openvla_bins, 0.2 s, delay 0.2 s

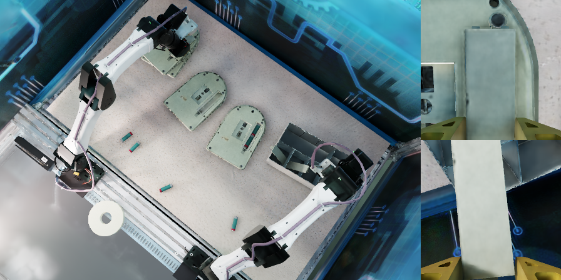R 421 158 1085, 49 30 82, 68 -72 -15, 29. L -109 -348 1298, 27 -6 96, 70 70 -16, 28. Camera 1281, 0 -22 -98

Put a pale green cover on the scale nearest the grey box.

110 121 135 142 128 141 67 128 128 128 128 128 128 67
